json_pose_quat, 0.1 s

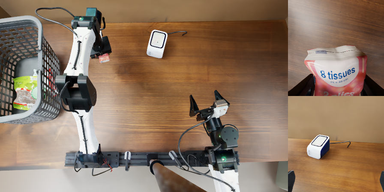R 244 -212 192, 98 18 -4, 18 -98 -3, 104. L 483 230 125, 12 -1 -99, 28 -96 4, 51. Camera 26 33 893, 30 0 -95, -1 -100 0
{"right": {"position": [0.244, -0.212, 0.192], "rotation": [0.074, -0.718, -0.056, -0.690], "gripper": 0.104}, "left": {"position": [0.483, 0.230, 0.125], "rotation": [0.013, 0.988, 0.142, 0.060], "gripper": 0.051}}

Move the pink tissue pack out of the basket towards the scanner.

{"right": {"rotation": [0.074, -0.717, -0.056, -0.690]}, "left": {"position": [0.472, 0.211, 0.065], "rotation": [0.001, 0.994, 0.108, 0.002], "gripper": 0.046}}
